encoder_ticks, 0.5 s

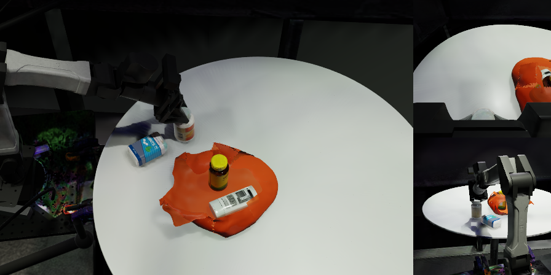R joints 17 95 71 -7 5 3, 462 126 90, 85 17 -50, 19 -98 -1, 36. Camera 583 -723 1172, -4 58 -81, 100 8 1
2239,3128,2858,1973,2104,2085,36

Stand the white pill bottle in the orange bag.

2179,3093,3129,1666,2095,2080,0
